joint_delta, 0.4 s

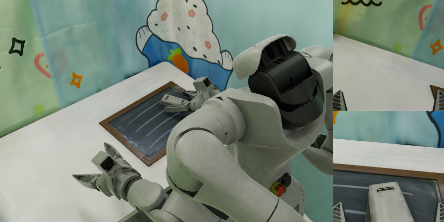R joints -102 -9 5 -136 4 -42 12, 502 -204 29, 86 19 -47, 22 -98 0, 119. L joints 142 -17 -10 -167 -16 31 -10, 347 269 152, 92 2 -40, 14 -95 28, 119. Camera -311 523 961, 57 -47 -67, -64 -77 0

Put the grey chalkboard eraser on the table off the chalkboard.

R516500492525496513497500
